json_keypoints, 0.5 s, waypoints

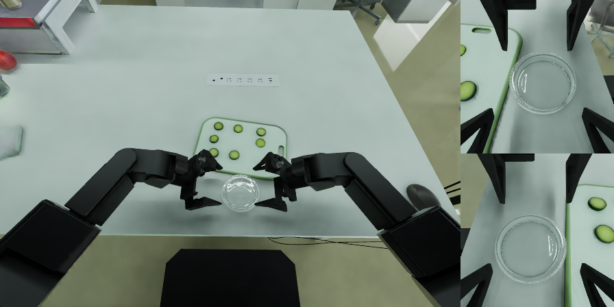R 419 -62 48, 1 79 -62, 100 -1 0, 99. L 418 48 50, 0 -79 -61, -100 0 -1, 99. Base. Camera 218 22 577, 49 -1 -87, 1 -100 2
{"right": {"points": [417.7, -156.8, 122.0, 358.9, -61.9, 47.8, 478.2, -62.8, 48.1]}, "left": {"points": [418.1, 143.4, 123.5, 358.7, 48.6, 49.8, 477.9, 48.4, 50.4]}, "base": [0.0, 0.0, 0.000]}

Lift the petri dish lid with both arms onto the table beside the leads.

{"right": {"points": [418.7, -158.0, 102.1, 360.7, -63.8, 26.3, 480.6, -64.0, 29.2]}, "left": {"points": [416.3, 124.8, 100.1, 357.5, 30.4, 25.4, 476.7, 29.3, 28.0]}, "base": [-0.2, 0.0, 0.000]}
